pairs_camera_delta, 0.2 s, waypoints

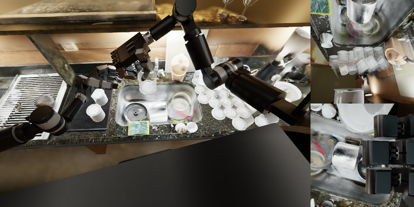R -65 -112 618, 44 50 75, 85 5 -53, 0, tips -114 -75 122, -86 -81 108, -54 -87 105, -34 -107 98. L -187 -96 653, 95 30 10, -1 -28 96, 114, tips -110 44 143, -161 174 130, -135 196 128, -107 212 121. Base. Head -14 57. Camera 767, 0 -54 -84

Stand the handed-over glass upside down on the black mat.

R: thumb thumb_x=+0 thumb_y=+0 thumb_z=+0 index index_x=-1 index_y=-1 index_z=+0 middle middle_x=+0 middle_y=+0 middle_z=+0 ring ring_x=+0 ring_y=+0 ring_z=+0 | L: position x=+8 y=+4 z=+1 rotation rx=-1.2 ry=+7.3 rz=-2.8 thumb thumb_x=+0 thumb_y=+0 thumb_z=+0 index index_x=+0 index_y=+0 index_z=+0 middle middle_x=+0 middle_y=+0 middle_z=+0 ring ring_x=+0 ring_y=+0 ring_z=+0 | base forward=+0 left=+0 turn_left=+0.0 | head pan=+0.1 tilt=-0.1
